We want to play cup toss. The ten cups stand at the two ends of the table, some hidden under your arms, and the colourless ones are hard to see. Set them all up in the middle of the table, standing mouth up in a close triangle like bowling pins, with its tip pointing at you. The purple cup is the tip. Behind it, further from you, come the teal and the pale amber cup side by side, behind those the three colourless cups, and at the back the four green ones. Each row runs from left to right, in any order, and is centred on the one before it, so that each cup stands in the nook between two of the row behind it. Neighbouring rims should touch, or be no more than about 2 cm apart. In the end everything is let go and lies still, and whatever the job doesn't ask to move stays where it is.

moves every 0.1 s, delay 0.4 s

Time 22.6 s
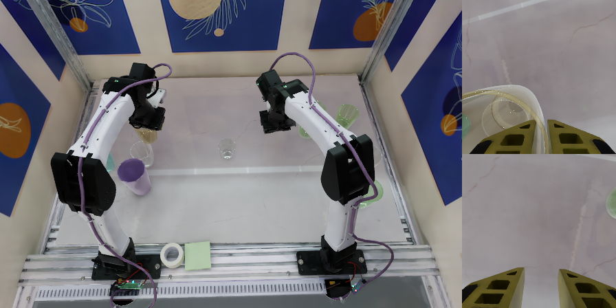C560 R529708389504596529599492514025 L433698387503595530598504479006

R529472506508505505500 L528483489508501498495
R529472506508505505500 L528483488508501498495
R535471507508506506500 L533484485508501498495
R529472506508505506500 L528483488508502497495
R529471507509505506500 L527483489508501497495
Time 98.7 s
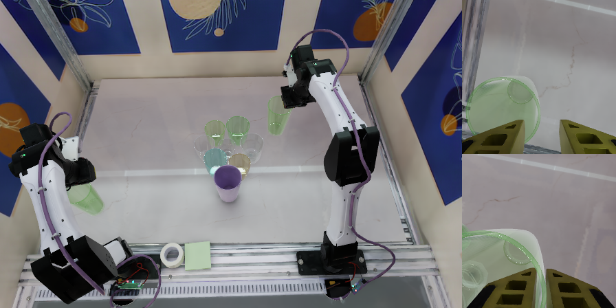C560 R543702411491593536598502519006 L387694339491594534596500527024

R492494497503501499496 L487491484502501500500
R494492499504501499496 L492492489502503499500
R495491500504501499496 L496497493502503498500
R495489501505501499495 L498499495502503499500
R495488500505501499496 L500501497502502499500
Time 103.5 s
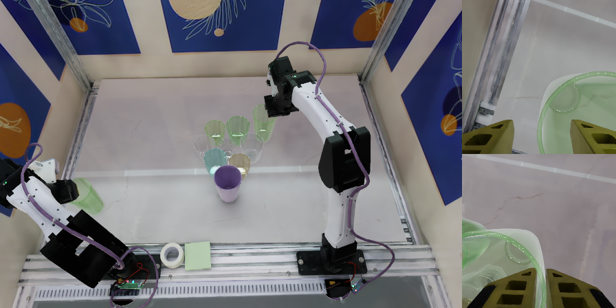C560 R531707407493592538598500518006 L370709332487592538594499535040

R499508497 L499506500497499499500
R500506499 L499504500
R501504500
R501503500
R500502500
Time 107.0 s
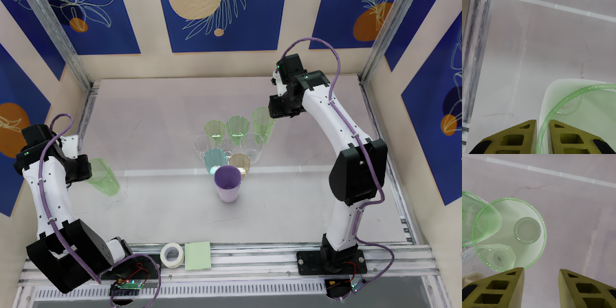C560 R533697397487591539597504522026 L385701347491593537597499525006

R504479479512486506500 L525491532502503502495
R503479484511488505500 L519491526503502501495
R502477485512488505500 L517490527504501501495
R501478484513487505500 L518489530504501502495
R502480480513486506500 L525489536505503502495
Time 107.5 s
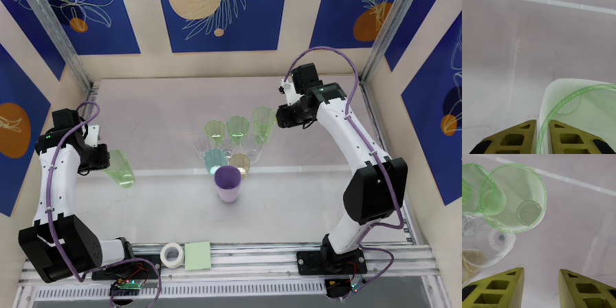C560 R537694388480588542595506532026 L397701356495594534599499517006

R501480484512488505500 L520490531505502501495
R500478485512487505500 L519491530505502501495
R499479484513486505500 L519489532505502501495
R501481480513486505500 L526489537505504501495
R500482483512488505500 L520490531504503501495
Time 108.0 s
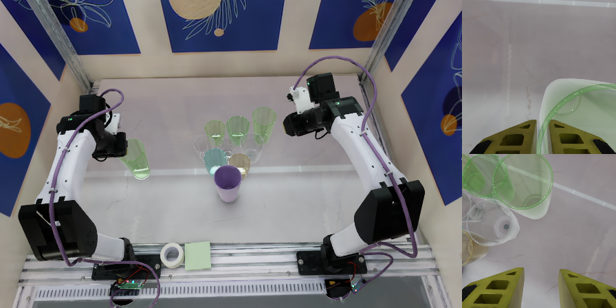C560 R540692382473584546591508540026 L407701365498594534600499509006

R499480483513487505500 L520491530504503501495
R499481483513486505500 L522490532504503501495
R501481479513485505500 L527490535504504501495
R499482482512487505500 L522492527503503500495
R498482480512486505500 L521493525502502500495
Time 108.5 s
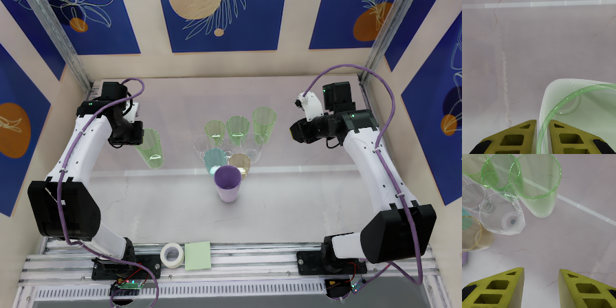C560 R543688375463578550586508550026 L418700376501594534600499501006

R498483477512485505500 L522493526502502501495
R500483474512485505500 L528492531502503501495
R497485476511486504500 L522496522
R497486471510485504500 L520498520499502501495
R497488467509485505500 L520499520499501501495
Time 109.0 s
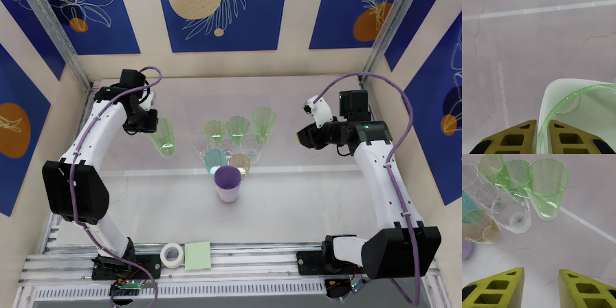C560 R546684370455571553581508558026 L429699388503593536600499493006

R499488465508485505500 L522499523499502501495
R496489467507485505500 L520501518
R494489467506486504500 L513505510498501501495
R494490468505487504500 L506507505
R494489468505488504500 L502507503
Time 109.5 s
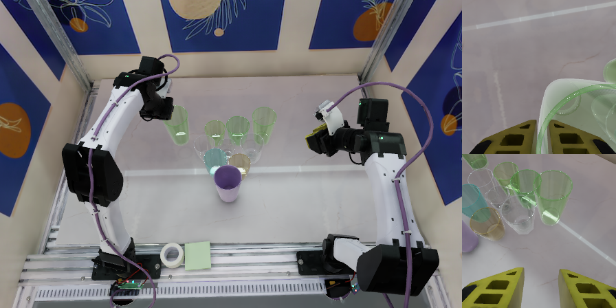C560 R549680364447563557575503566026 L440698399506592538599499487006

R493489471505489504500 L502506504
R492488474505490504500 L502505504
R491487476506491504500 L502503505
R492486477506492504500 L502503506502499501495
R492485478506492504500 L502503507
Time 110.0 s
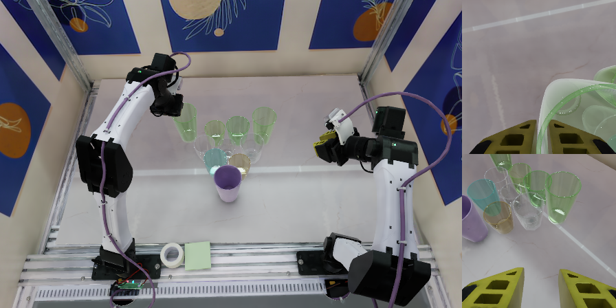C560 R552678357441559555569502572026 L446701403507593536599499484006

R492486478505492504500 L502504508
R491486481505493503500 L502504508
R490485485505494503500 L501504508
R489485488505494503500 L500503508
R490485489505495503500 L499502507
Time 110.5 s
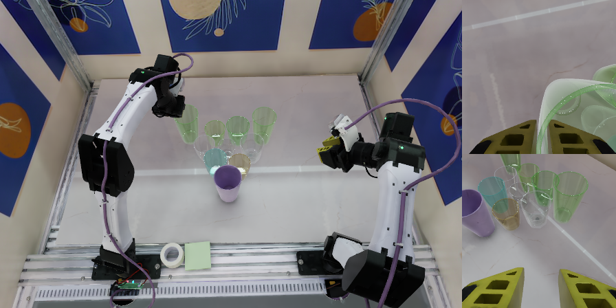C560 R554678353438557553566502575026 L447702403507593535599499484006

R491486490505496503500 L499502507
R491486490504496503500 L499502507
R493488491504497502500 L499502506
R495491494503498502500 L499502504
R497497496 L500501502
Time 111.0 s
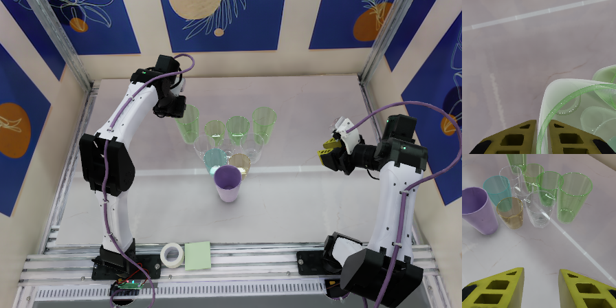C560 R553677351436556552564501577026 L447703403507593535599499484006

hold
hold
R501502501
R501502501
R501502501
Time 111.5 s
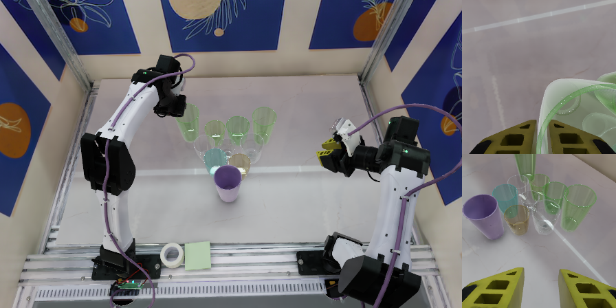C560 R551674349433552553561499579026 L447704405506593537599500485006

R501502501
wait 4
R500502500 L501504499499501500495
R500502500 L503507499498501499495
R500502500 L503510499
L504512499497501499495
L504510499
L504509500
L504509500
L503509500
L503509500
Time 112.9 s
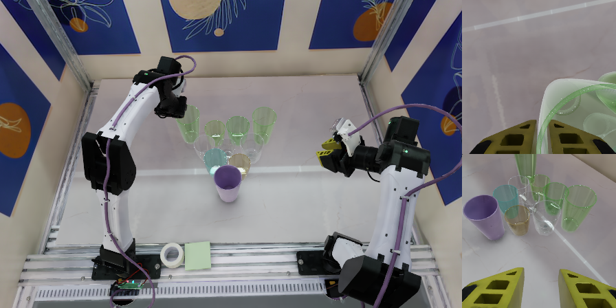C560 R551673349433552553561499579026 L447706405505593536599500485006

L503505500
L503502501
L504500501
L503499501
L503499500
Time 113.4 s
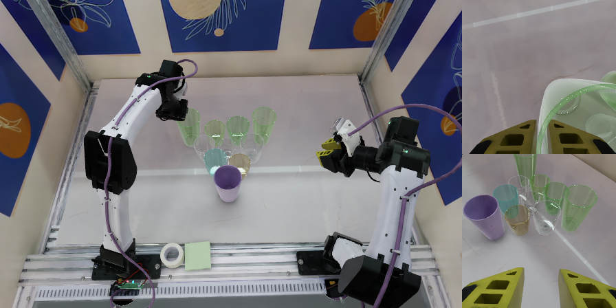C560 R551674349433552552561499579026 L447709405505594534599500485006

L503499500
L502499500
L502499500
L502499500
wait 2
L501499500500500499520
L500499500500500500520
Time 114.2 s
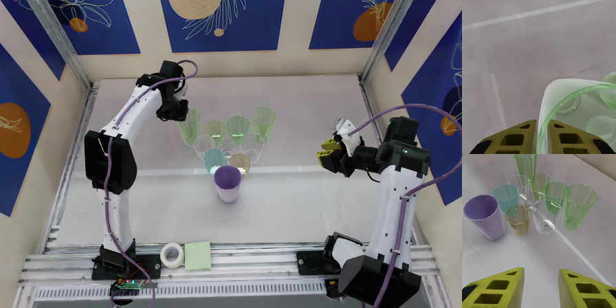C560 R551674349433552552561500579026 L448710405505594535599500485006

L500499500500500500515
hold
L499498499
L499497500
L499489497
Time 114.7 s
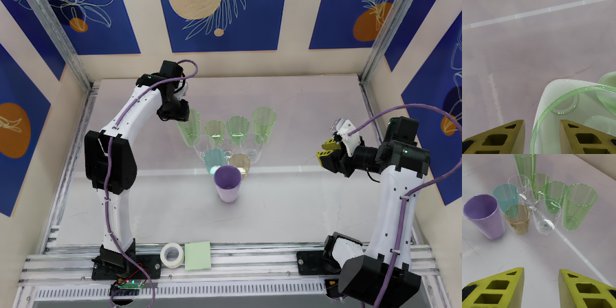C560 R551674349433552552561500579026 L448710405506594535599499484024

L498482494
L496469485500501500500
L495460474500502500500
L493452459504508497500
L493443448510513495500
L493446443514518493500
L495454452517520492500
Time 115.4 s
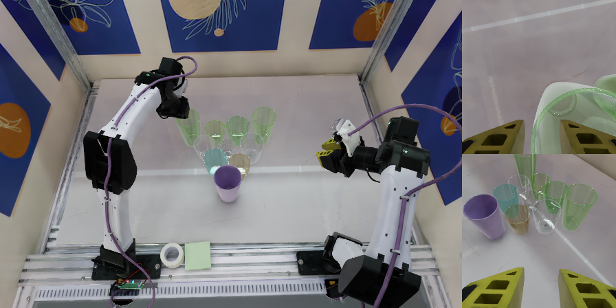C560 R551674349433552552561500579026 L449707406507593536599499484024

L499472474514516494500
L498480478514516494500
L497481477515516493500
L495478468517519492500
L496466466521520491500
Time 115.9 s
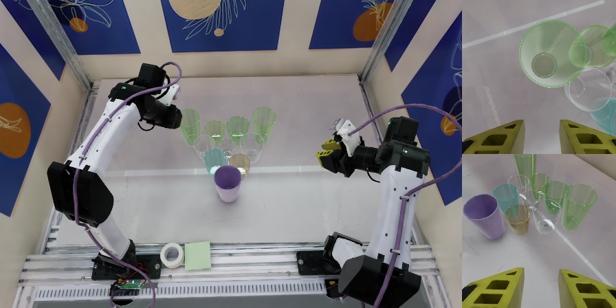C560 R551674349433552552561500579026 L447691387518589542596494471024

L498463466522521490500
L500467464522522491500
L500472462520522491500
L501474462519521492500
L502477469516518494500
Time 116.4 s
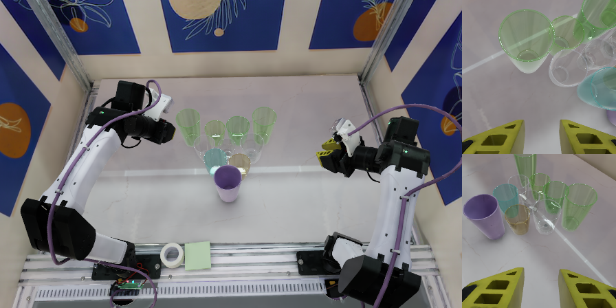C560 R551674349433552552561500579026 L446685373536579549587491451024

L503480473513515495500
L503485475510513496500
L501490475507510497500
L500492476505509498500
L500495477503507498500
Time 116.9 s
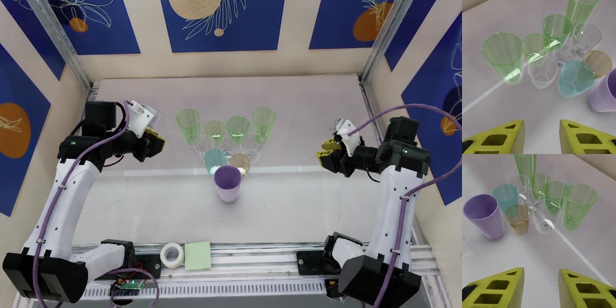C560 R551674349433552552561500579026 L444676361555564555574494433024

L499497479502506498500
L499498480501505498500
L499499480501505499500
L500500480501505499500
L500500481501504499500
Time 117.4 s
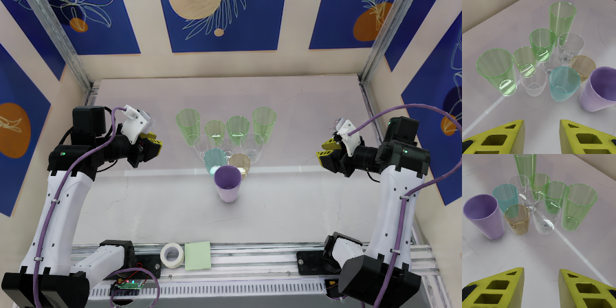C560 R551674349433552552561500579026 L445671355562557555567498426024

L499501484500503499500
L499502487
L499503489
L499503490
L499503490
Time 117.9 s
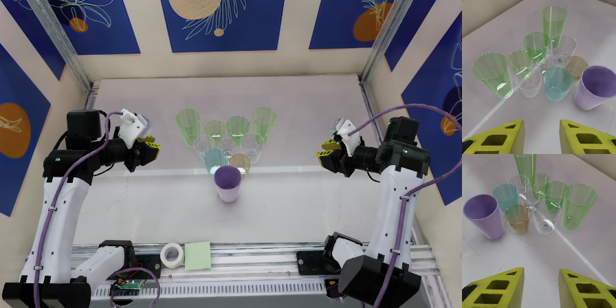C560 R551674349433552552561500579026 L445669352564554554565499424024

L499503491
L499502492
L500502494
L500501497
hold
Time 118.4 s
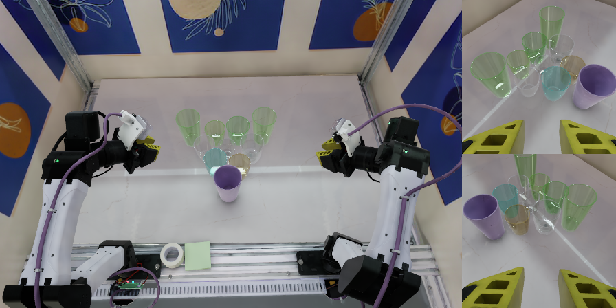C560 R551674349433552552561500579026 L445669351565554553564499423024

hold
hold
hold
hold
hold
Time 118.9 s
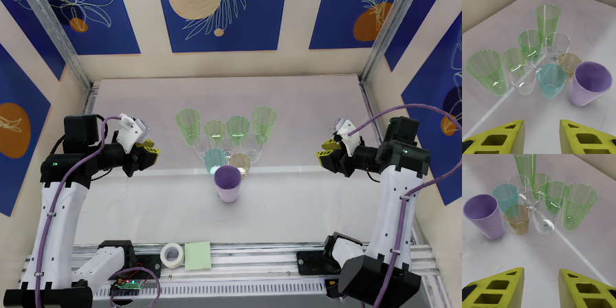C560 R551674349433552552561500579026 L444670349566554552563498422024

hold
hold
hold
hold
hold
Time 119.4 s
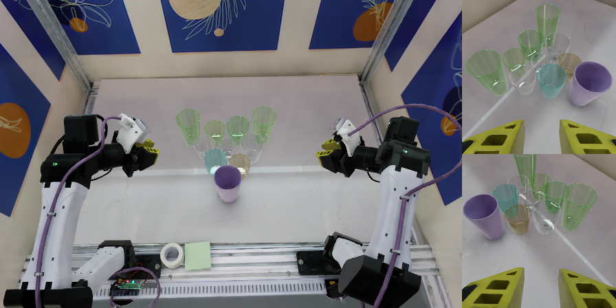C560 R551674349433552552561500579026 L444670349566554552563498422024

hold
hold
hold
hold
hold
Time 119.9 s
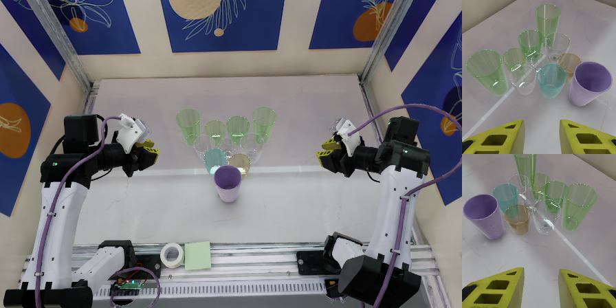C560 R551674349433552552561500579026 L444670349566554552563498422024

done
